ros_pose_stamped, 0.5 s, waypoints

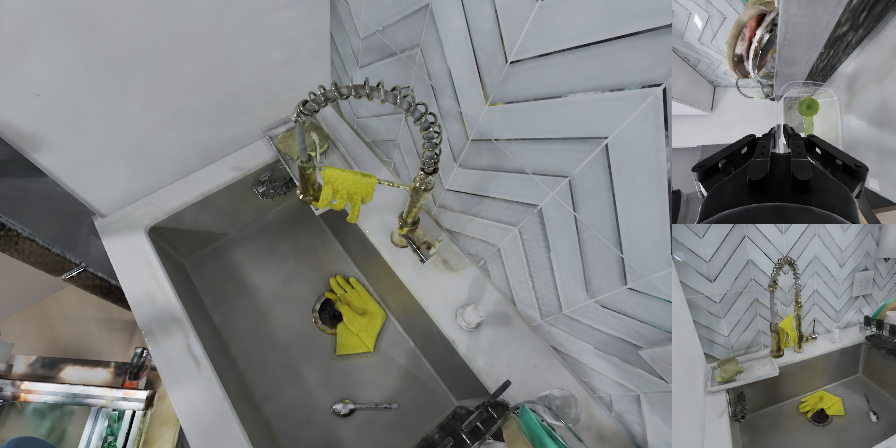R 248 -518 120, 69 71 -14, -8 -12 -99, 9. Camera 487 -257 727, 35 28 -89, 64 -77 0
pose: {position: {x: 0.2477, y: -0.5178, z: 0.1200}, orientation: {x: -0.704, y: 0.275, z: -0.255, w: 0.603}}
gripper: {position: 0.0090}

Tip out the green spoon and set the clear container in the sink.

pose: {position: {x: 0.2329, y: -0.5441, z: 0.1106}, orientation: {x: -0.601, y: 0.263, z: -0.266, w: 0.706}}
gripper: {position: 0.0001}
